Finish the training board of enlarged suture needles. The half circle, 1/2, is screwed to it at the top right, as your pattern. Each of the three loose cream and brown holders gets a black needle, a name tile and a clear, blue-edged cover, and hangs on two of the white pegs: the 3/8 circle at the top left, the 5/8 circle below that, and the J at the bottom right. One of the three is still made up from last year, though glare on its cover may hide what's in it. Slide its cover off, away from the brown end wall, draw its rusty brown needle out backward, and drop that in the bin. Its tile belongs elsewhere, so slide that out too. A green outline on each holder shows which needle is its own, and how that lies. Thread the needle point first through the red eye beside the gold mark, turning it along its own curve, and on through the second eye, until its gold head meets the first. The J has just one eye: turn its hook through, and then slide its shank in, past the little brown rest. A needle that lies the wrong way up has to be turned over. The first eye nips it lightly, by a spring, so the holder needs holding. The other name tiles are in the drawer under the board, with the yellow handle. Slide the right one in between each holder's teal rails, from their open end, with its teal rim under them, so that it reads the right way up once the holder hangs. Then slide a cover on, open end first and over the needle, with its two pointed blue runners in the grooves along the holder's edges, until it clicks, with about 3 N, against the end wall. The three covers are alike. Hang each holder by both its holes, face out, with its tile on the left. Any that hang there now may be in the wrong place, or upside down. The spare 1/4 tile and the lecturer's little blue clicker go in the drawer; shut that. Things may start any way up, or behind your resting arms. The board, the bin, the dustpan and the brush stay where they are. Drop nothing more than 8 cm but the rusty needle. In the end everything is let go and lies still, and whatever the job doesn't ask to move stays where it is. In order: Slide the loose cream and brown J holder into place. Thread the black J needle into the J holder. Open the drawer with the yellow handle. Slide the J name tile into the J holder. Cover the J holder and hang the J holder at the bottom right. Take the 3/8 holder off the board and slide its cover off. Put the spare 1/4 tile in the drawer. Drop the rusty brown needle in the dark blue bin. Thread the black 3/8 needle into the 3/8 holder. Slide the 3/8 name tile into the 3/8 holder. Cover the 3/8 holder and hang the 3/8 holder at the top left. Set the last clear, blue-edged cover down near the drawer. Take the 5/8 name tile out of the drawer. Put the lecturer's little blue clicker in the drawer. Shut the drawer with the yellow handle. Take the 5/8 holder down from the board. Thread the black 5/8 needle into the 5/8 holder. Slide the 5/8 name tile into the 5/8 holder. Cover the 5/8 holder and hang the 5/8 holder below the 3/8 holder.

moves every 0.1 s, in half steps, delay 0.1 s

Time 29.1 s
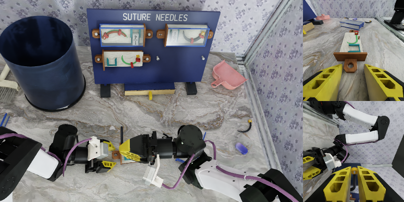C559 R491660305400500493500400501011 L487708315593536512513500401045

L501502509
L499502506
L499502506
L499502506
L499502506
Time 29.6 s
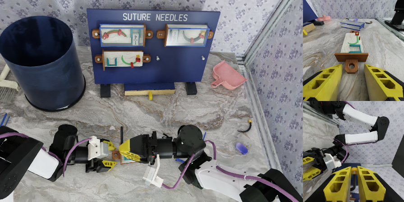C559 R491660305400500493500400501011 L487708316593535513514500401045

L500502504
hold
hold
hold
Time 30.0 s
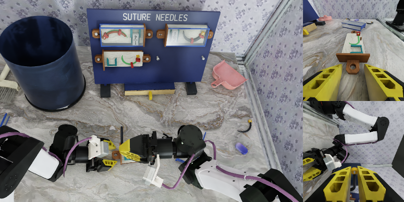C559 R491660305400500493500400501011 L487708317593535514515499401045

hold
hold
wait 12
L498502499500500500469
L498502499500500500469
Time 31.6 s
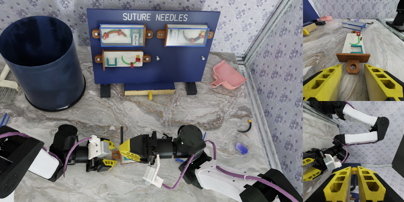C559 R491660305400500493500400501011 L487708317593535514516499401039

L499502497500502500483
L500502496498502499487
L500502496498502499487
L500502496498502499487
L500502496
L500502496
L500502496
L500502496
L500502496
L500502496
L500502496
L500502496
R504504506488504493490 L498488495
R505508513478510486490 L497474492496502500490
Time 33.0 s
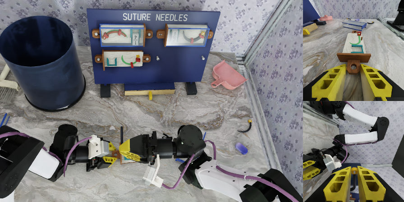C559 R491660305400501493499400501011 L487708317592535515516500401028

R512504523459520478490 L497446497501498503490
R518492529446528473490 L500418500507494503490
R522484535437534469490 L505418498513480499490
R524488541430538466490 L513424490522468494490
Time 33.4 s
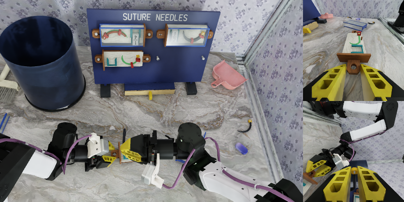C559 R492661307400509500491402517011 L486704317591539517519497402028

R530506543423544461490 L515448480514464493490
R535518541420546457490 L517446490515462489490
R541526537417550454490 L515434511518468484490
R543526536418554452490 L512438514516472483490
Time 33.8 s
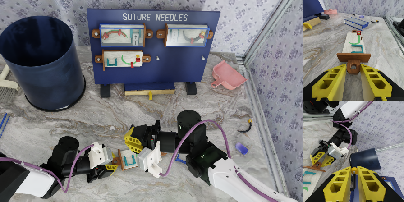C559 R495660315406531515481417553011 L488704309585544528533495406028

R549528534419556450490 L508438523518480484490
R551534533421558447490 L507438525521486485490
R552552531420560442490 L504438526521490485490
R556564528422562439490 L504438521523494486490
